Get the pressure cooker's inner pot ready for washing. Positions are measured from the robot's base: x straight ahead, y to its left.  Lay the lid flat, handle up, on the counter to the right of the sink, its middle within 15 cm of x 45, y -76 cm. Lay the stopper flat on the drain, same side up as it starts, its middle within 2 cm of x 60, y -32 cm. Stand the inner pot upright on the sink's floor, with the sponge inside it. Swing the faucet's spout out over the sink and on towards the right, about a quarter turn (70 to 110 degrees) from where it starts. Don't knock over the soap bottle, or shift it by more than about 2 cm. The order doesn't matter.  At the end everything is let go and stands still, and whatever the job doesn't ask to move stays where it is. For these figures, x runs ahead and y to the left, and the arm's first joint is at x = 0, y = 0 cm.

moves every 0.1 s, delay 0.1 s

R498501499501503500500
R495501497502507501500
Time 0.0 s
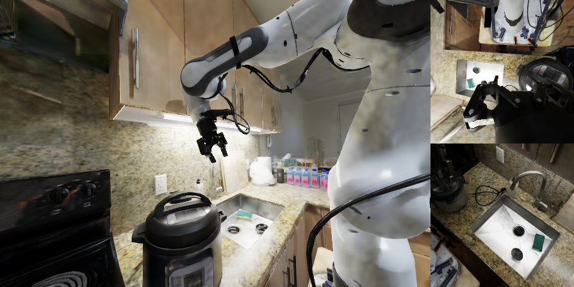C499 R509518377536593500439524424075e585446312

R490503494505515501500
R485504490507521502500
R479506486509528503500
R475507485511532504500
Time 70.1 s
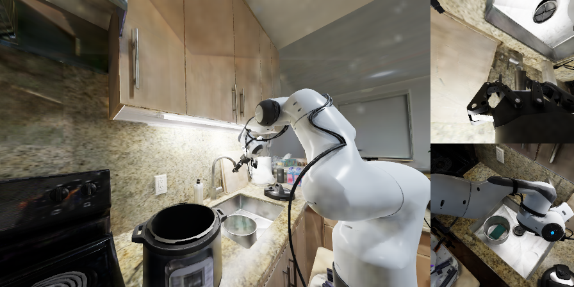C499 R538553512439570536465517408054e573470376

R506505505498498500500
R506505504498498500500
R505505503
R503504503
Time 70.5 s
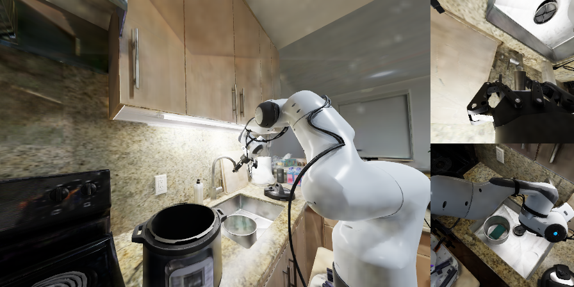C499 R539554513438571535467517407054e573471378

R500503502
R498501501
R497500499
R498499499
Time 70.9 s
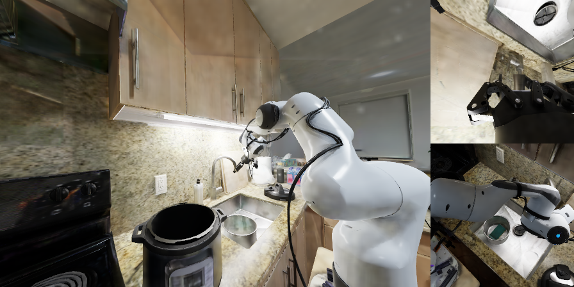C499 R540555514438571534468516407054e574472379

R498498498
R500499499
R500499498
hold
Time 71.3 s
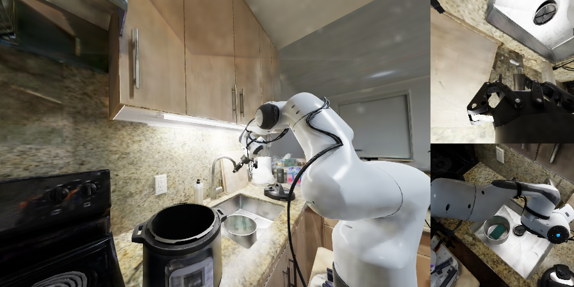C499 R539555514438571533467515407054e574472379

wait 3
R504494495500500499508
R508490491500500499508
R516481484500500500518
R523475477499500500512
R533472469499500500511
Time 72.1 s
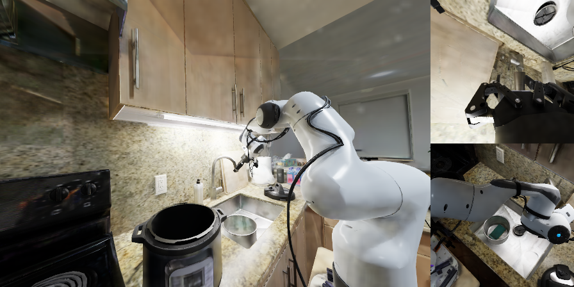C499 R541552514438571534467516407068e575471378

R540470463
R541473462
R540476461
R531482466
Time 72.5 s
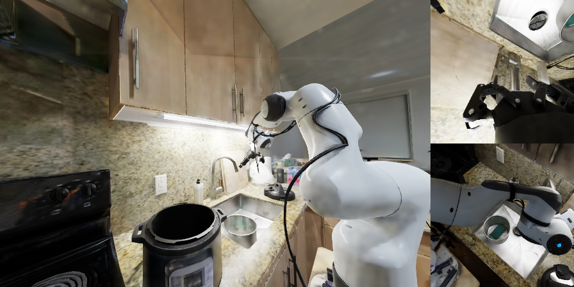C499 R553544508439571535466516407074e579465372

R523488472
R512494479
R505498484
R501501488
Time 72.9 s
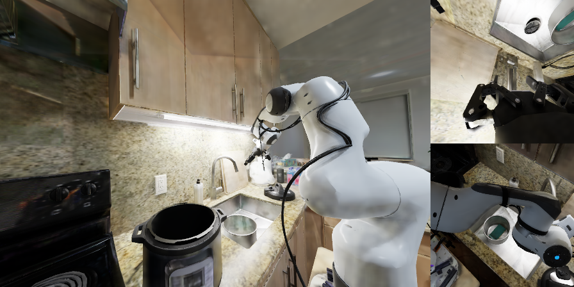C499 R560539503439571534465515407074e581461367

R500501490
R500501491
R500500492
R501499493
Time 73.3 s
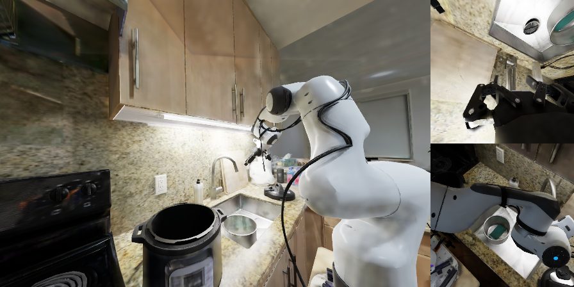C499 R560540502439571534466515407074e581460366

R501499495
R500499497
hold
hold
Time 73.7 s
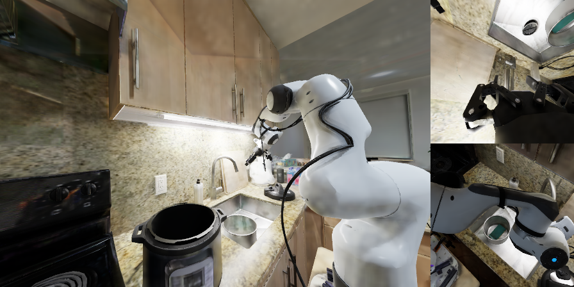C499 R561539500438571533467515407074e581460365

R498500502
R499500502
R500500502
R501500502
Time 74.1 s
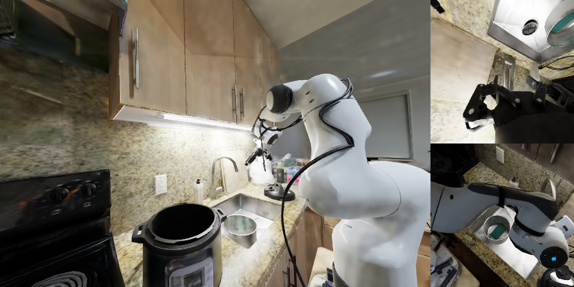C499 R560539500438571533468515407074e581459365

R500500502
R500500502
R500500502
R500500502
R500500502
R500500502
R500501502
R500501502
R500501502
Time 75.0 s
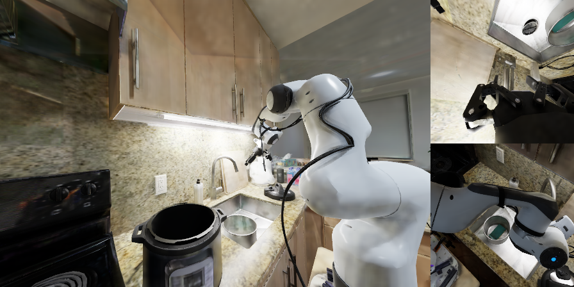C499 R560539500438571533467515407074e581459365

hold
hold
R500501502
hold
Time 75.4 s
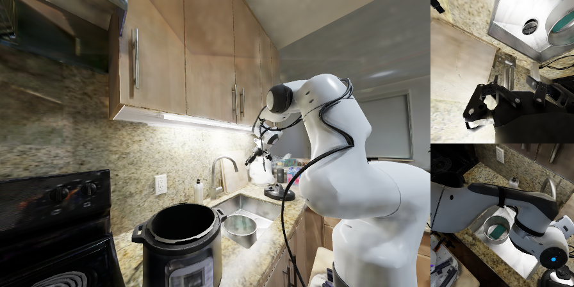C499 R560539500438571533467515407074e581459365

hold
hold
hold
hold
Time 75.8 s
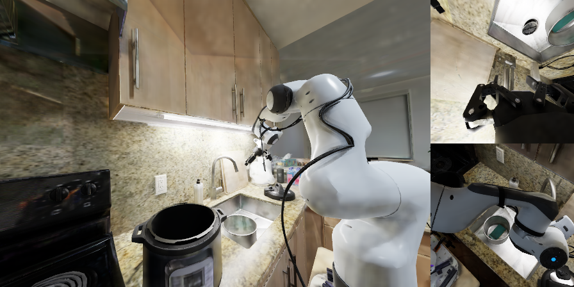C499 R560539500438571533467515407074e581459365

done
